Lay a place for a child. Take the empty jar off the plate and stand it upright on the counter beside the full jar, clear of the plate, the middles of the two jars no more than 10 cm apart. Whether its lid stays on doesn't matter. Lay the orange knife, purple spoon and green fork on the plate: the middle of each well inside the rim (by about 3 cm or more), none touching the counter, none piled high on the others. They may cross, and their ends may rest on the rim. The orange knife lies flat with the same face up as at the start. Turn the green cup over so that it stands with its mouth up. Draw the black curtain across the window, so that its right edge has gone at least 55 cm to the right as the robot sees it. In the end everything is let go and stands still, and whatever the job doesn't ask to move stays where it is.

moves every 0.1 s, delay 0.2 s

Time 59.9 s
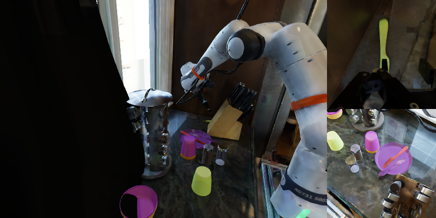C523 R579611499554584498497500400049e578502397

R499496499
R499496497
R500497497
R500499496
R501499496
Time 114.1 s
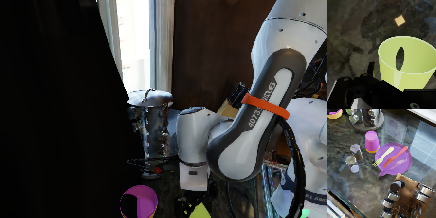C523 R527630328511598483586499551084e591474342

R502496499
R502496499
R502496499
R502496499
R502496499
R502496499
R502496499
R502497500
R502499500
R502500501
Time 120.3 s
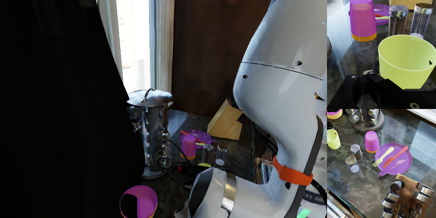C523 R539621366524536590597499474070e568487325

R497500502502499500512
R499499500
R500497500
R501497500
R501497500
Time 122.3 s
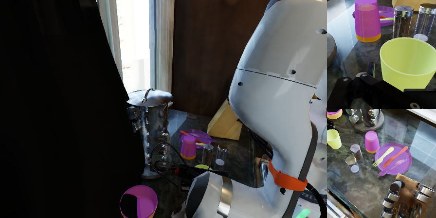C523 R537621366523534591597500475084e566489324

R502500501
hold
hold
hold
hold
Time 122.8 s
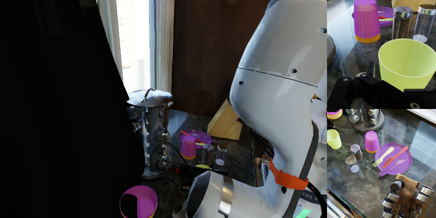C523 R538621367523534591597500475084e567488324

R498498493
R496496486
R494492476
R492489469
R492478466
R492468466499503500500
R487452472494507504500
R481439479489511508500
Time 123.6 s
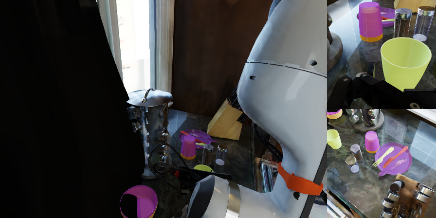C523 R535617360521533592597502477084e570486324

R473427488482516514500
R467419496477519519500
R464416502474522523500
R462416504473522525500
R462419502473522526496
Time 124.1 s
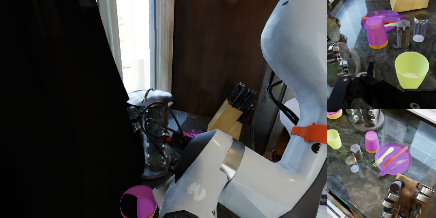C523 R525593355525549583592516464084e586477332

R460422499474521526500
R457424497475521527494
R453426496476520527500
R448428500476522531500
R445429503476524534500
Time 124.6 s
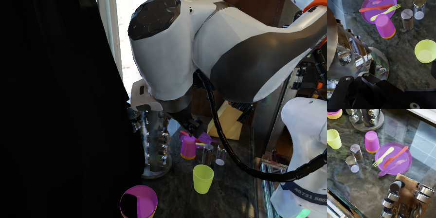C523 R511560359519579558569531434079e609471346

R444438511476526538500
R444445517476528540500
R446454523477528542495
R449459526478528542495
R450463527479527544493
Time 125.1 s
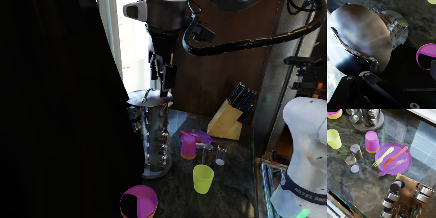C523 R492534365488594532528534410078e621471351

R453465527480526544500
R458470525482524541500
R463473523483521537500
R472481517487516528500
R478487513491512520500
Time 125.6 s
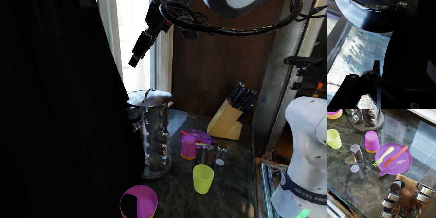C523 R475517378444580523481515403071e629473352

R486493507494507511500
R490496503497504505500
R492498501499503502500
R493499501
R493499502
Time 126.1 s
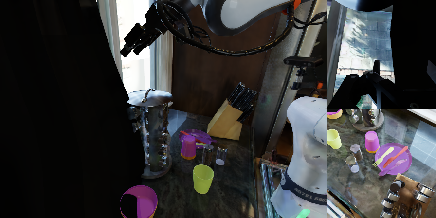C523 R470513382431569523469501405071e631473350

R493499503
R493500503
R494500502
R494501502
R493501502
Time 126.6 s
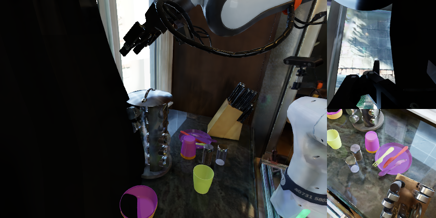C523 R469513382431568524467500405071e630473350

R494501502
R494500502
R496499501
R497498501
R499499500
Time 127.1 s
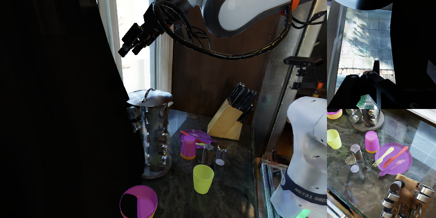C523 R468513382431568524467500406071e629473350

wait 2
R502500499
R502500500
R502500500
R502500500
R502500499
R502500499
R502500499
R496501499
R491502499
R475504500
R460506502
R447507507499500500493
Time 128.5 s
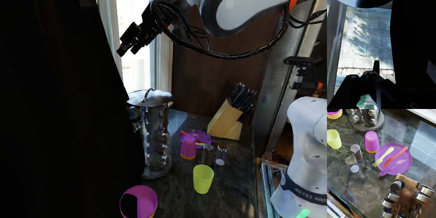C523 R467513382431568525467500406071e627472350

R440509510499500500493
R446508510498499500491
R456506510
R472502507
R484499504
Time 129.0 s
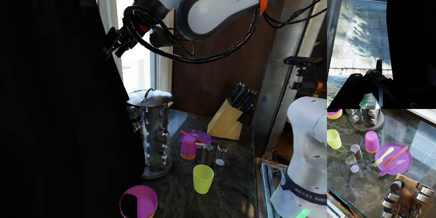C523 R453516385432568525466500406063e614471349

R492497500
R495497498
R496498498
R496498498
R497499498
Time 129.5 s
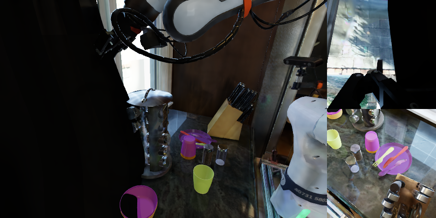C523 R448516387432568525465500406062e608471350

R497499499
R497500499
R498501499
R498501500
hold
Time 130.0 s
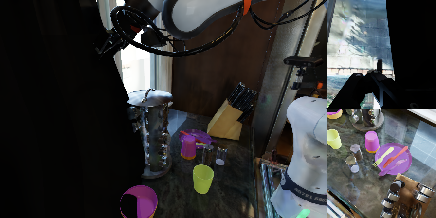C523 R448516386431568523468499405062e608471350

hold
hold
hold
hold
hold
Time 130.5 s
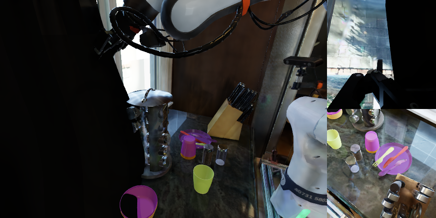C523 R447516386431568523468500405062e607471350

R501500500500501500460
R501500500500501500460
R501500500500501500460
R501500500500501500460
R501500500500501500466
R501500500500501500478
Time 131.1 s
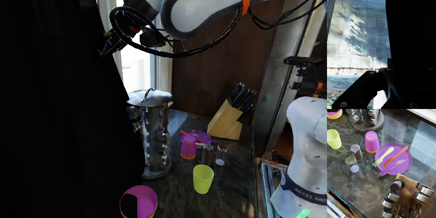C523 R447516386431568523468500405027e607471350

R501500500500501500490
R501500500500501500493
R501500500500501500493
R501500500501500500493
hold
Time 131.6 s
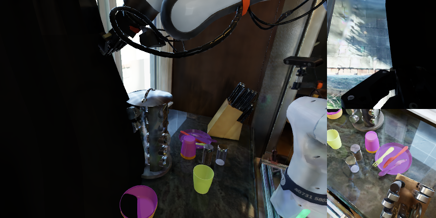C523 R447516386431568523467499405006e607471350

hold
hold
hold
hold
hold
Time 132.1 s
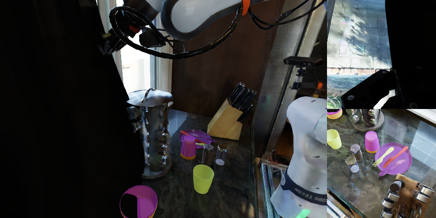C523 R447516386431568524467499406006e607471350

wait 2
R502500502
R503501504
R504500506
R505500508
R506500509
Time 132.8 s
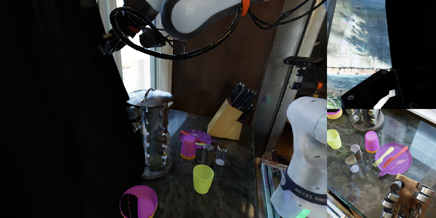C523 R447516386431568524467500406006e607471350

R506500509
R507500509
R507500509
R507500506
R506499504
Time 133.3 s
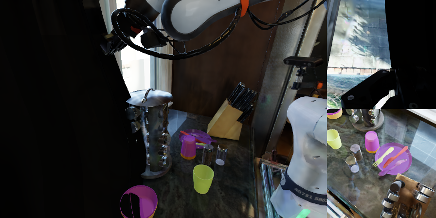C523 R448516389431568525466501406006e607471350

R505499502
R505499501
R505499501
R505499501
R505499501
R505499499
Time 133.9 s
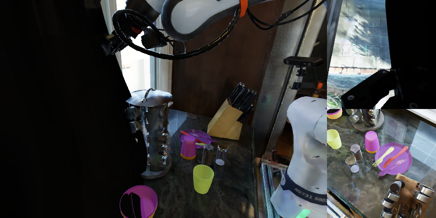C523 R449516390431568526466501406006e607471350

R504499498
R503499496
R501500496
R501501497
R500501498
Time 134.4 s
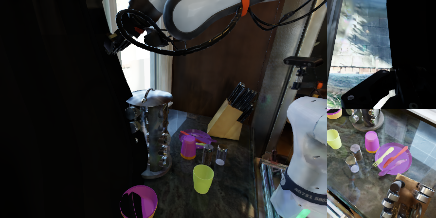C523 R450516391431568524468501405006e609471350

hold
hold
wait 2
R502501504
R503501507499502499493
R505501510
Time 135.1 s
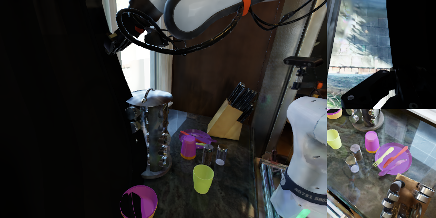C523 R450516390430568524468500405006e609471351

R506500512
R507499514
R507499515501501500493
R508499515
R508499515501502500493
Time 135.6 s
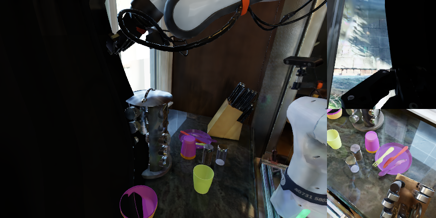C523 R451516394431568524466499406006e609471351

R508499516
R508499517
R509499518
R509499518
R507499515
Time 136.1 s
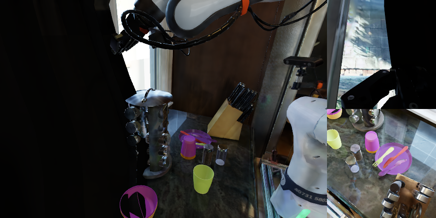C523 R453516397432569525465499406006e610471351

R505499511
R504499508
R503499507
R503499506
R503499506
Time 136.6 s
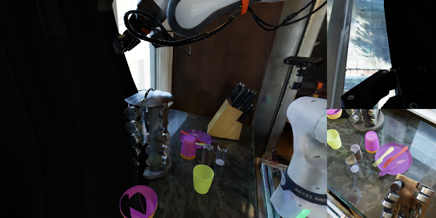C523 R454516400432569525465499406006e611471352

R502499504
R500499502
hold
R499499498
R499499499
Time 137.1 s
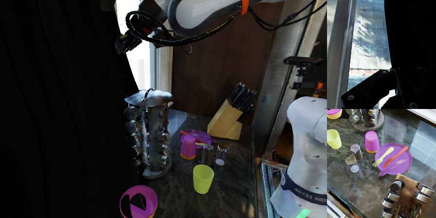C523 R455516402432569526464500407006e611471352

hold
hold
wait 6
R502500507500501500493
R506500513
R510500523500502500493
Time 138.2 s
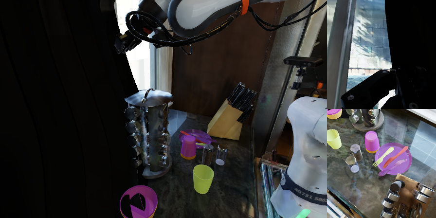C523 R455516401432568526465500406006e611471352

R514500529500503500493
R518501536
R521502539499503500493
R528502551498503500493
R534503562498504499493
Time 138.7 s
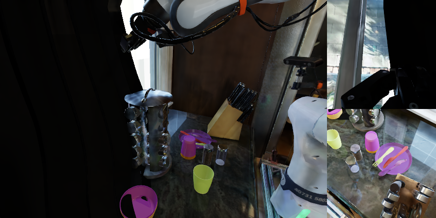C523 R459515411432568529462501408006e612471352

R539503571498505499493
R541503576499505499493
R540502577499505499493
R538502578499505499493
R536501578499505499493
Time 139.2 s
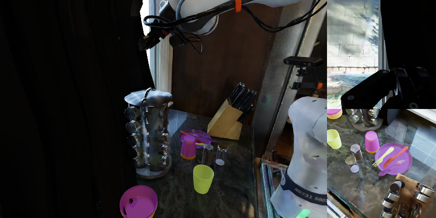C523 R473515436433567532457500410006e615472355

R533501578499505498493
R527502574499505497493
R521502571499505497493
R515502566500504497493
R511501563501504496493
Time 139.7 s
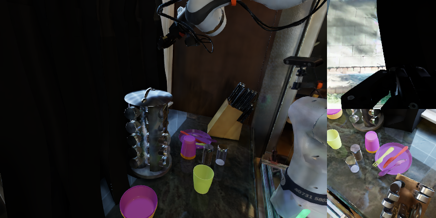C523 R491515465434566535451498413006e615472359

R509501559501504496493
R508500557502505496493
R507499554502505496493
R508499552502505496493
R507499550502504495493
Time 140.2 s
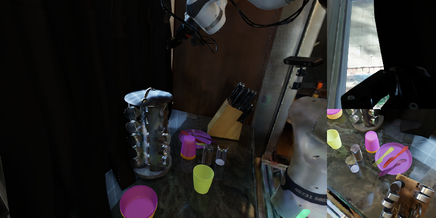C523 R501516485435566537448497415006e606473361

R507500549502504495493
R506500547502503495493
R506500547502503496493
R505501546502503496493
R504501545501503496493
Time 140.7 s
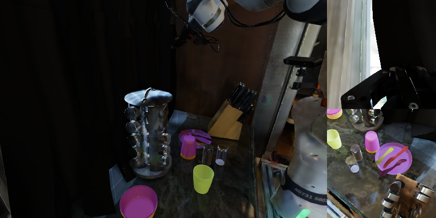C523 R509516500437567540444497417006e594476365

R503502544501502496493
R502502543501502496493
R502502543501502496493
R502503543501502496493
R499503539501501496493
